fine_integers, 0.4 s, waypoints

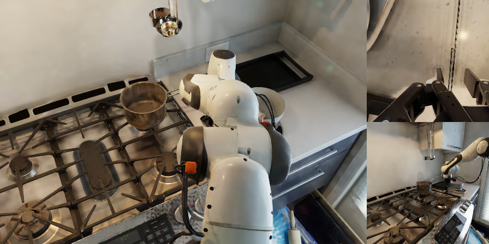R 766 -66 25, 1 2 -100, -66 75 0, 36. Camera -48 67 955, 67 -1 -74, -2 -100 0
76563,-6574,2521,-10940,29247,146,3551

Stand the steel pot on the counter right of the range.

74732,-3368,10627,-9746,29177,-269,3514
